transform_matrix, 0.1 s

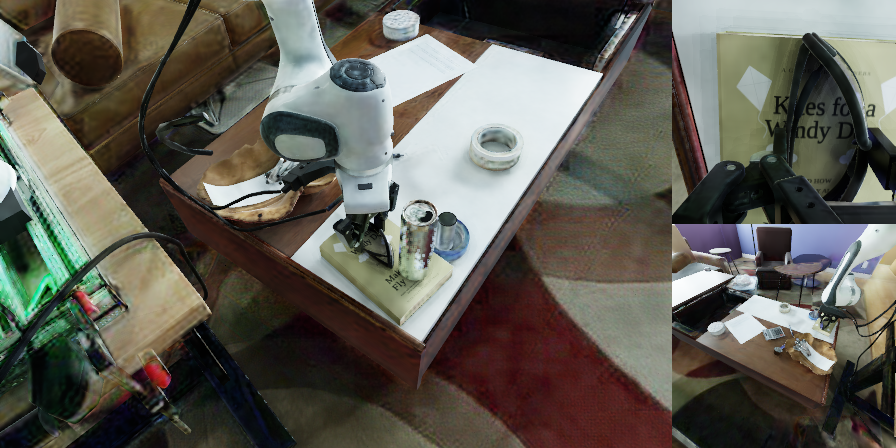R 456 -221 53, 0 1 -100, 100 8 0, 54. Camera 148 -593 716, 34 52 -79, 76 -65 -10
matrix: -0.084 0.996 -0.002 0.456 0.996 0.084 0.005 -0.221 0.005 -0.002 -1.000 0.053; gripper: 0.054

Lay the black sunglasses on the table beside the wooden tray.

matrix: -0.084 0.996 0.002 0.457 0.996 0.084 -0.002 -0.222 -0.002 0.002 -1.000 0.052; gripper: 0.014
